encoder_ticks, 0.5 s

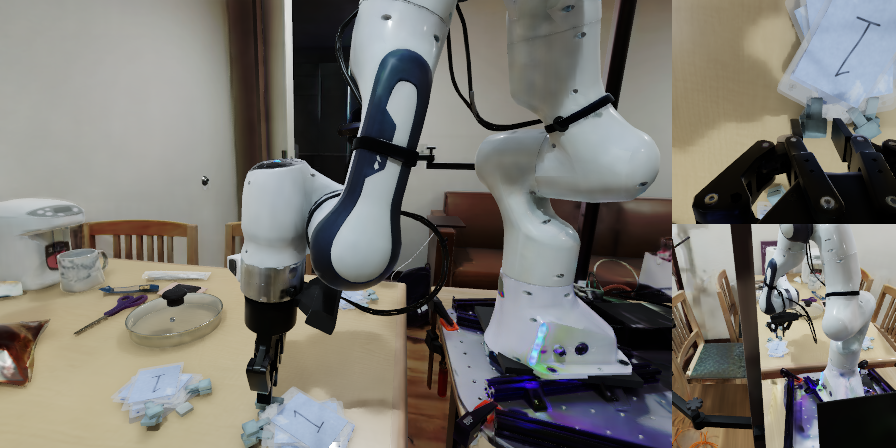R joints 44 20 -18 -146 9 169 15, 430 178 50, 9 -4 -100, -8 100 -4, 33. Camera 257 609 417, 16 -96 -23, -99 -16 1
2551,2272,1845,386,2147,3971,2224,33

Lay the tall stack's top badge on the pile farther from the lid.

2537,2296,1861,404,2174,3979,2195,33
